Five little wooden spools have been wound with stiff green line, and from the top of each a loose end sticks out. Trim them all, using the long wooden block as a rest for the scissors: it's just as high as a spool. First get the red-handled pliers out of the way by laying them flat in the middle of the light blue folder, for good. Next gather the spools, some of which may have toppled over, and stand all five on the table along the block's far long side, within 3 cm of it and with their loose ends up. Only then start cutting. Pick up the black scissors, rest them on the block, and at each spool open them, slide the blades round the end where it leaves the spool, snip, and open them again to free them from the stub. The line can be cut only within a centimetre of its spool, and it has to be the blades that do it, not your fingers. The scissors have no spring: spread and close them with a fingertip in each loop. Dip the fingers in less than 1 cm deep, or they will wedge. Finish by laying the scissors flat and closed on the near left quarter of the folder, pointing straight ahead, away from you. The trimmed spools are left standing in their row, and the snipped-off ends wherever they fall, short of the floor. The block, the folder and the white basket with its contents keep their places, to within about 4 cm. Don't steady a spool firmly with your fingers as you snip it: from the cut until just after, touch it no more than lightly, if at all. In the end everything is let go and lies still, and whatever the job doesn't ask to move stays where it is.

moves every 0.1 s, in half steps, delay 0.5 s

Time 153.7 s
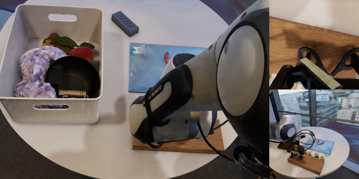C556 R540703344499600501403499477072e548543282

R486512527496490498500
R485514528496492498500
R487516529
R489516530
R493514525
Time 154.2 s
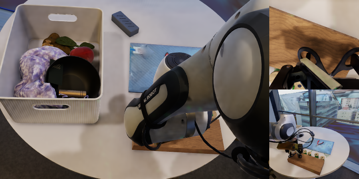C556 R537703345499600501406500466072e547543283

R495512522
R496510518
R496508518
R495508515
R495506515
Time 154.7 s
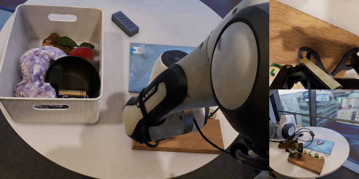C556 R535704347499600501407500463072e548544286

R496506514
R498506510
R499504506
hold
hold
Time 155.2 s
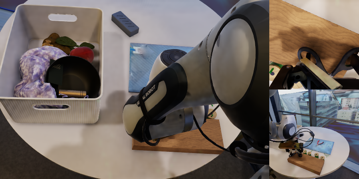C556 R535705348500600501407500463072e548545287

hold
hold
hold
hold
hold
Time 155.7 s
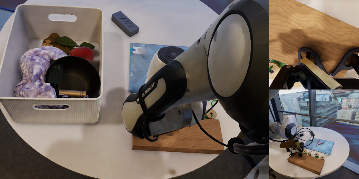C556 R535706350500600500407500463072e548546289

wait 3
R501496498502500501489
R501496498502500501489
R501494498502500501480
R499496497500500500489
R500496496500500500480
R500496496500500500489
R500496496500500500460
R500496496500500500460
